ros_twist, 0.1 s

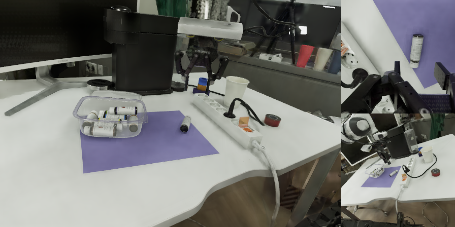R 525 -108 131, -1 -2 -100, 63 78 -3, 54. Camera 64 259 316, 76 -49 -42, -48 -87 12

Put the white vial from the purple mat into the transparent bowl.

twist: {linear: {x: 0.004, y: 0.004, z: -0.031}, angular: {x: 0.02, y: -0.01, z: -0.10}}
gripper: {position: 0.054}
